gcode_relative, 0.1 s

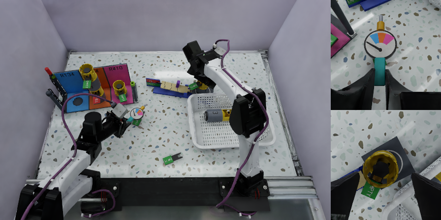R 459 -170 144, 50 -42 -76, -65 -76 -1, 85. L 263 177 104, 70 -60 -37, -65 -76 -1, 18. Camera -165 19 967, 49 -1 -87, -1 -100 0

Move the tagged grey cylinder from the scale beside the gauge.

T1 G91 G1 X1.4 Y-0.7 Z-1.5 A0.0 B-0.1 C0.1 S78.5
T2 G91 G1 X0.0 Y0.0 Z0.0 A0.0 B0.0 C0.0 S0.0
